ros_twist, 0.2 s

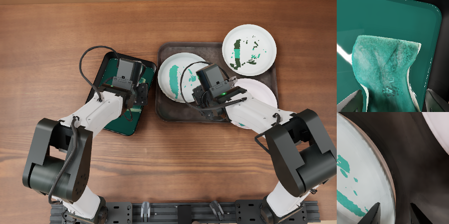R 353 -65 34, 37 21 -91, -80 -43 -42, 28. L 379 149 47, 43 -3 -90, -8 -100 0, 60. Camera 32 28 920, 30 1 -95, -2 -100 -2

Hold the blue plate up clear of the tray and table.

right_twist: {linear: {x: 0.007, y: 0.004, z: -0.020}, angular: {x: 0.00, y: 0.00, z: 0.00}}
right_gripper: {position: 0.027}
left_twist: {linear: {x: 0.014, y: -0.002, z: -0.032}, angular: {x: 0.00, y: 0.01, z: 0.00}}
left_gripper: {position: 0.060}
